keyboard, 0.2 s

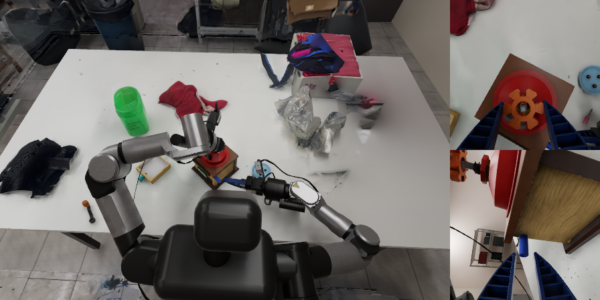R 7 949 471, -95 13 29, 19 96 19, 23. L -50 834 580, 15 85 50, 96 0 -27, 50. Camera 1051, 0 83 55, 100 0 0

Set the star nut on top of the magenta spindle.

L> d1 f3 x41
